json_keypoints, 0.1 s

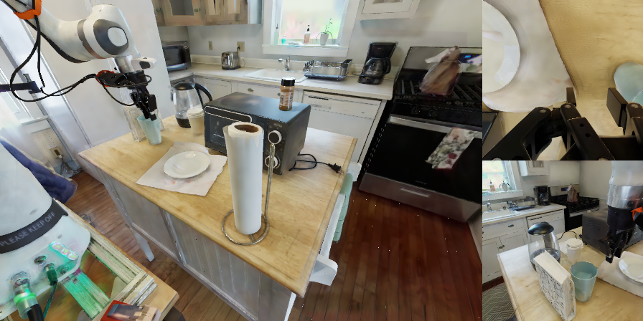R 454 156 164, 6 -7 -100, 9 99 -6, 38. Camera 8 -539 448, 70 43 -56, 51 -86 -2
{"arm": {"points": [446.1, 164.2, 283.6, 451.1, 127.5, 165.8, 456.0, 185.1, 162.3]}}

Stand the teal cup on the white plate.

{"arm": {"points": [488.6, 182.0, 300.8, 486.2, 167.1, 178.0, 495.6, 226.0, 185.4]}}
